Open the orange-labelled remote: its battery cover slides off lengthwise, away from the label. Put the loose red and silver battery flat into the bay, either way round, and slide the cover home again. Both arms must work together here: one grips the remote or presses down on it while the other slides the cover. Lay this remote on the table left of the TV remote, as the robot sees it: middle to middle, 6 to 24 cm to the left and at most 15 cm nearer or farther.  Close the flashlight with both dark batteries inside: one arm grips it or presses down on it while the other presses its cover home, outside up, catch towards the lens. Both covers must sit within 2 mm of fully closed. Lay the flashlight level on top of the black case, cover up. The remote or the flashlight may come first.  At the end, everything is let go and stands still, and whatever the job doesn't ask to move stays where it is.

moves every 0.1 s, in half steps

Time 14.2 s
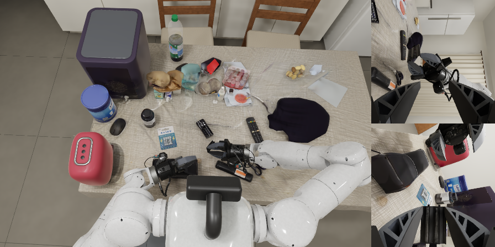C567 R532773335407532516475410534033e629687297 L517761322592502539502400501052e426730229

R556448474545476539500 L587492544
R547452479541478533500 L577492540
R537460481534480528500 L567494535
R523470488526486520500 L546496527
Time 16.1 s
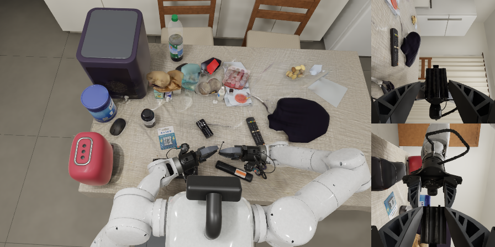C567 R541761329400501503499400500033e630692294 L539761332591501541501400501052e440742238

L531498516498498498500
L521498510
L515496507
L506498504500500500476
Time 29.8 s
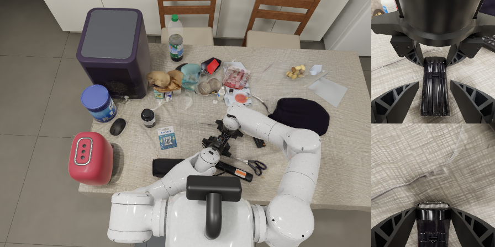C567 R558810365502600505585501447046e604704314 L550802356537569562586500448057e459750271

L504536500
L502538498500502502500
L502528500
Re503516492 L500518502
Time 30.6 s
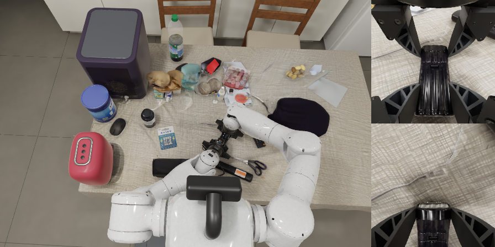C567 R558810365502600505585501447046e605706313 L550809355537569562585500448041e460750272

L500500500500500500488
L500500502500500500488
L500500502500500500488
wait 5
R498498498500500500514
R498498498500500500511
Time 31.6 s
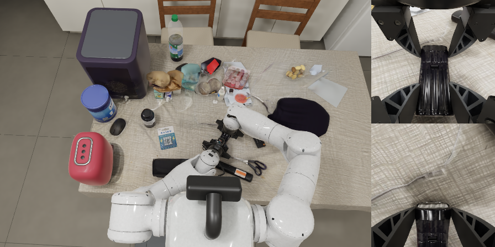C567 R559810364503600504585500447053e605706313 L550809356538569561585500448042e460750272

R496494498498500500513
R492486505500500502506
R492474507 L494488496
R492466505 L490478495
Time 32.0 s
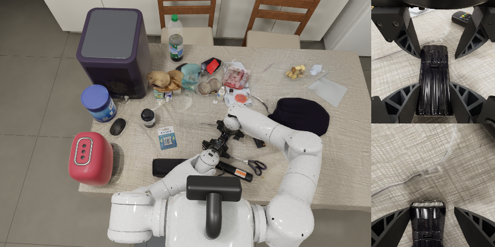C567 R559808363503600503585499447062e606706312 L550808355538569561585500448042e458750272

R498454496504490502500e527490486 L477454488500508500490
R503448486506480500500e539484481 L463436483500514500490
R512448467510466499500 L438420479502526500490
R525450452512454495500 L418412474504534500490
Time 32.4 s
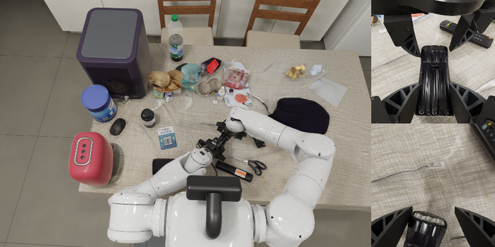C567 R558798359501600509594503465064e614702308 L545794347550570552575496434042e445746272

R537464437512446493500 L392422476506544504490e345422518
R553478428513442491500 L370436484508548505490
R560494417511440491500 L349456491511548509487
R500500500500500500500 L500500500500500500489
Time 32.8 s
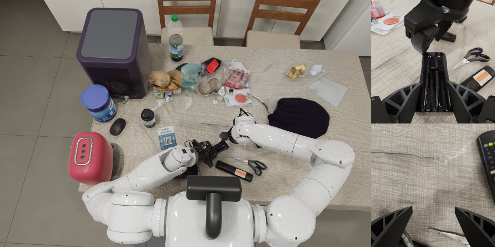C567 R563795351500599516600501492063e623697302 L535788342560569540559495420041e427737274

R500500500500500500500 L500500500500500500488
R484480525516470499500 L560474443490522479489
R507496483502488500500 L486494497502506500490
R494494502 L496498504
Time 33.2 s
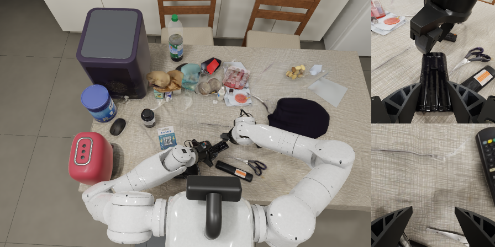C567 R563795352500598519600501498063e623697302 L539786338565567536555491417041e427737274

R494494504
R492494505
R492494505
R494494504 L490496495
R494496502 L479496490500504500490
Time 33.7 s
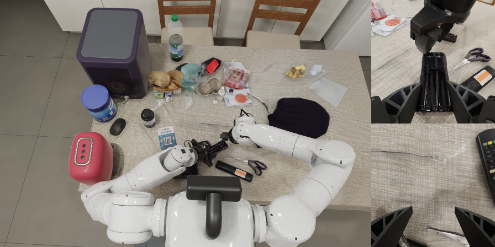C567 R562794352499598520600501498063e623697302 L537785338566566536555491417041e425735274

R496498502 L454494481500512500490
L436490477500518500490
R502496496500496500500 L412490476502528502490
R503492492502492500500 L400488473504534502490
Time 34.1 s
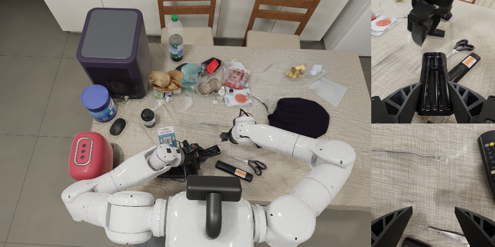C567 R562793352498598520600502501063e624696301 L525782332572565524539490408041e413723273

R514490473506478500500 L388490478506536504490
R521488454506464500500 L390490478504540504490
R531490432508450501500 L388494482504538504490
R536492421512440503500 L389496486504538502490
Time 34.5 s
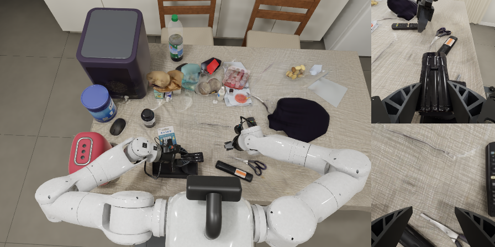C567 R565790343490596526594501533063e632693290 L505780325577563503509493401041e402706272

R543504407510438503500 L389506484504538504490
R541512407508438505500 L393510488504536504490
R543522405506438506500 L407516489504532502490e500500496
R543528407509438507500 L421520492504528500490e504514500
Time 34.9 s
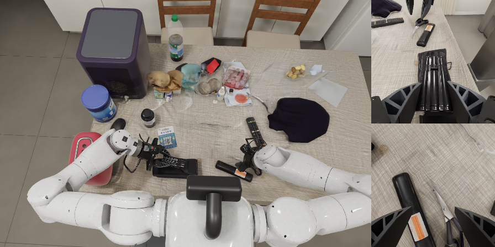C567 R572793325473593525568500573063e640688270 L484781322575564485482497402041e401701271

R538532417507444508500 L451522490500520500490
R537534425504450506500 L469518494498512500490
R531528452502468504500 L488506499
R522522468498482502500 L496504500
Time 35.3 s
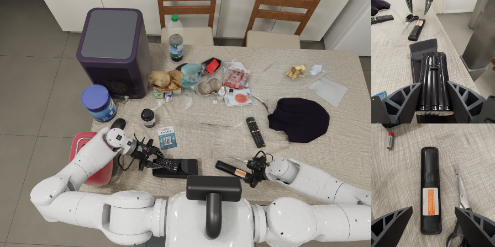C567 R577798313461590518541500591063e642686260 L478784321574564479475497403041e401703272

R511512487500492500500 L502500500
R508506495
R504504498
R504504496
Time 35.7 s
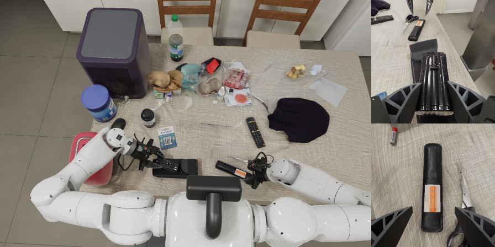C567 R578799312461590517539500592063e642686259 L479784321574564478475497403041e401704272

R504502496
R504502500
hold
hold
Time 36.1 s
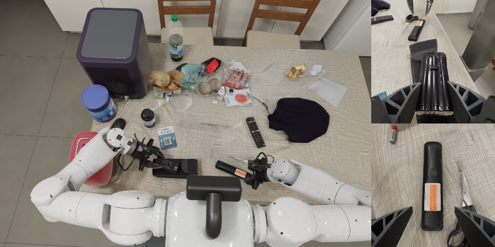C567 R578799312461591517539500592063e642686259 L479784321574564478474497403041e402704272

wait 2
L498516500500504500490
L496530500502506502490
L500532502
L500526502500504500490
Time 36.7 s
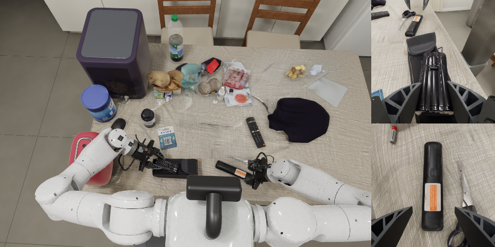C567 R578799312461591517539500592063e642686259 L478789321573565476471497404041e403707273

L500522502
L500520500
L498516498
L498512498
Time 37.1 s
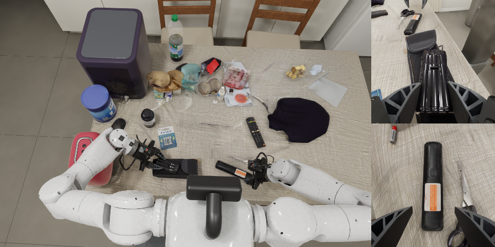C567 R578799312461591517539500592063e642686259 L478792321573564476470497405042e404709274

L498510498500500502522
L498508498500500502522
L500502498500500500515
hold
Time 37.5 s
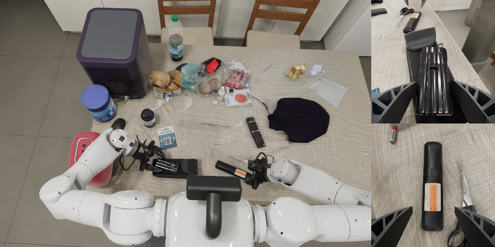C567 R578799312461591517539500592063e642686259 L478793321572565475470497405062e404710274

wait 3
R502500498 L500496500
L500494500
R504502498 L498484500
R504502498498500498500 L498476502
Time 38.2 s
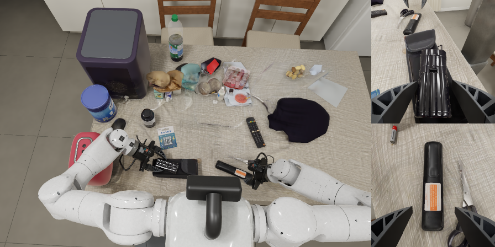C567 R578799311461591517539500592063e642686259 L478791321572565475470497405062e404708274

R504504498 L498458504502496506491
R502504502 L498444506503494510491
L501430510505488518476
L507422516506482524480
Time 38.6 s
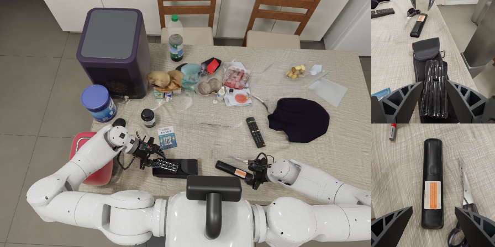C567 R579800311462591516539500592063e642686260 L479779322567572482479495402041e400700271

L517436517508478529470
L526456522511474535479
L531488518508478533484
L531510518508480527493
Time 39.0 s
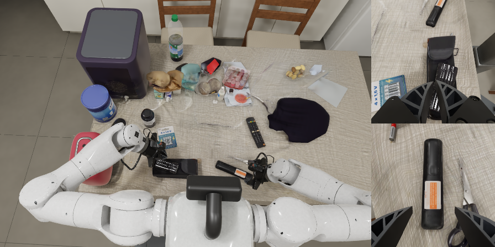C567 R579800311462591516539500592063e642686260 L483775327548587498499498400012e399696271

L529522510505486518500
L520524505505492512500e515540509
L510514503502496506500
L508502495
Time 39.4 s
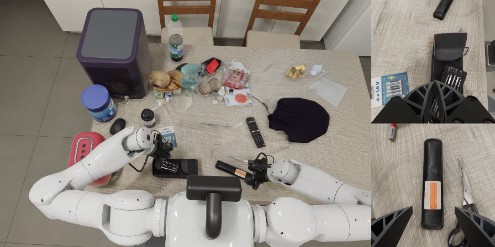C567 R579800311462591516539500592063e642686260 L486778328541591503505501400010e401702273

hold
hold
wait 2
R500522498500502500485
R500544496500502500485
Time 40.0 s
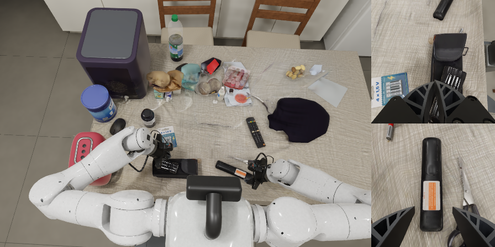C567 R579803312462591517540500592053e642687261 L486778328542591503505501400010e401702273

R501546492498500500492
R502538496
R502524498
R500514498
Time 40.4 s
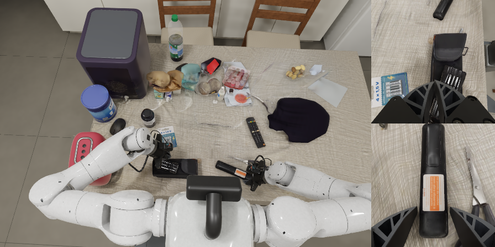C567 R579809311462591517540500592049e641689267 L486778328542591502505501400010e401702273

R500506500500498500478
R500502500500498500478
R500500498500500500486
R500500498500500500486
R500500498498500500486
R500490504 L514504505
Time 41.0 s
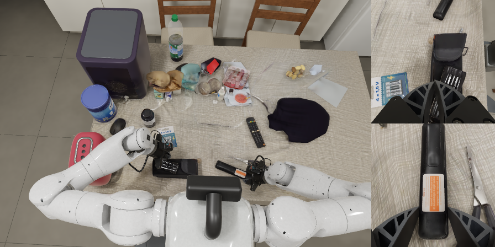C567 R579810311461591516540501592041e641690267 L486778328541591502505500400010e402703274

R501478508500496500490 L527508508
R500456528502492500490 L559512518500504496500
R499440542502488500490 L582516526502504494500
R499434570504484502490 L611520534502504494500
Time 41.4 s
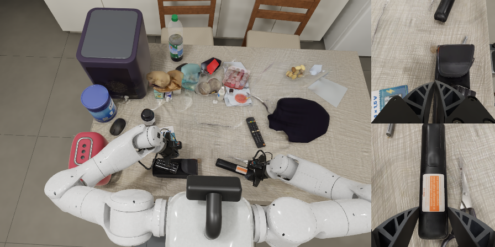C567 R579801316460591512532502595041e641688266 L497782331542591502504500400010e409713281

R500436582502482502490 L625524537502506494500
R501460600504482500490 L637524540501508492500
R500484606504480500490 L635524538500506494500
R501516598502480500490 L633526538500506494500
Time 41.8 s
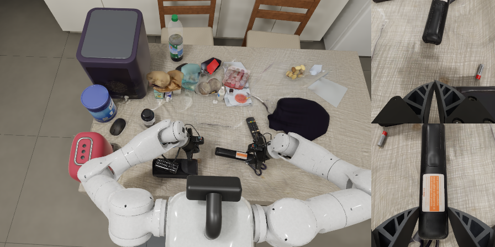C567 R579796334458591506518501598041e638688277 L522788339545589500501499400010e427727294

R503540594502480500490 L633526538502506494500
R501556570502482498490 L631530538502504494500e617540541
R500560554502484498490 L631534536502506494500e623532533
R500550530500490500490 L616532527500506494500
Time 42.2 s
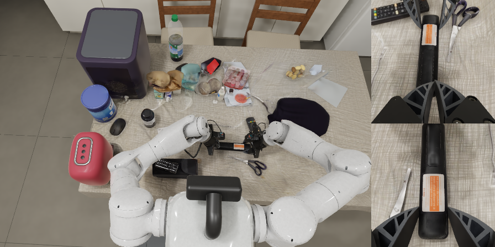C567 R579806347458591502506500600041e631692293 L547796346548588498497500400010e449733303

R503538516500494498490 L600530525
R500520506 L570522521
R498508504 L549514512502502498500
L525506508
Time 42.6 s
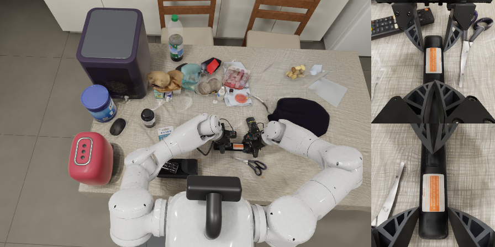C567 R579810348458591501504500600041e628695296 L559800350549587498496500400010e462734306

L508500503
L502498504
L502498502
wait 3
L504510502
L504522500
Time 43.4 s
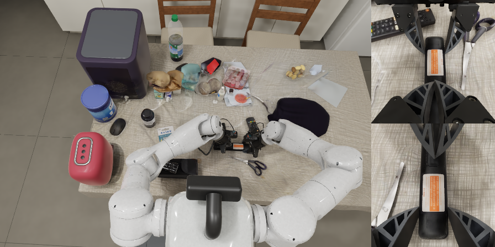C567 R579810348458591501504500600041e628695296 L560802350550587499496501400010e464734306

L502526498
L502524496
L502518496
L502516496
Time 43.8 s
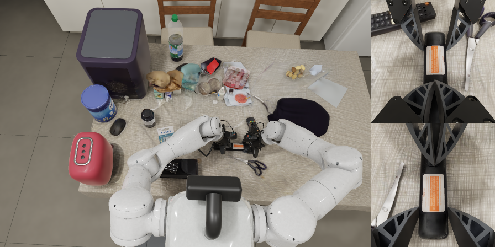C567 R579810348458591501504500600041e628695296 L561805350550587499496501400010e465735305

L500510498
L500508498
L498508496
L498506496
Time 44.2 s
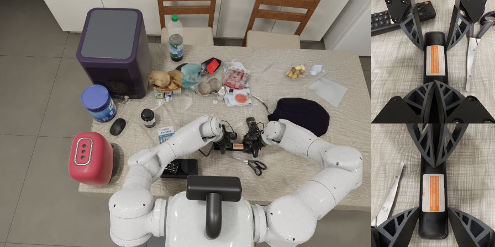C567 R579810348458591501504500600041e628695296 L561806350550587499496501400010e465735305

L498506496
L498506496
L490504497
L484504497
